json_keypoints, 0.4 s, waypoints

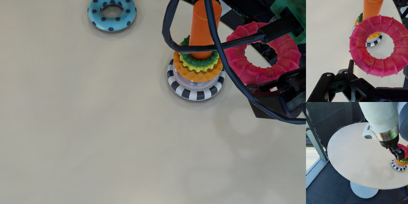R 437 199 193, -9 -54 -84, -99 15 1, 79. Camera 703 267 575, -30 -33 -89, -75 66 0
{"arm": {"points": [447.4, 264.1, 293.5, 485.8, 192.0, 192.7, 388.0, 206.6, 193.4]}}

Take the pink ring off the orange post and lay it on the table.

{"arm": {"points": [456.4, 305.0, 169.9, 475.9, 241.6, 65.6, 417.9, 250.8, 65.8]}}
